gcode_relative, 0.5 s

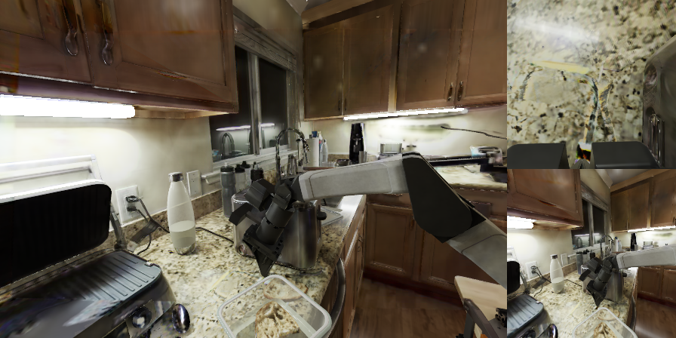R 546 5 27, 46 16 -87, 23 -97 -5, 1. Camera 282 419 393, 56 -81 -18, -83 -56 -6

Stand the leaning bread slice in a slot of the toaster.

G91 G1 X-0.1 Y-0.1 Z0.2 A-0.2 B0.1 C0.0 S2.6
